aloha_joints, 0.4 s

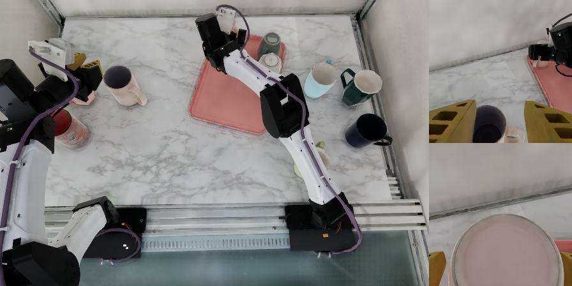R joints 33 154 131 -12 42 24, 628 -51 72, 86 -26 -44, -28 -96 2, 88. L joints 17 62 48 -8 40 14, 353 293 282, 86 -43 -27, -44 -90 1, 37. Camera -34 7 810, 32 -1 -95, -2 -100 0
[0.302, 1.077, 0.845, -0.139, 0.700, 0.250, 0.40, 0.573, 2.686, 2.284, -0.214, 0.733, 0.419, 0.95]

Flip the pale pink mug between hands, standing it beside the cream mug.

[0.302, 1.077, 0.845, -0.139, 0.700, 0.250, 0.41, 0.574, 2.677, 2.272, -0.206, 0.734, 0.419, 0.95]
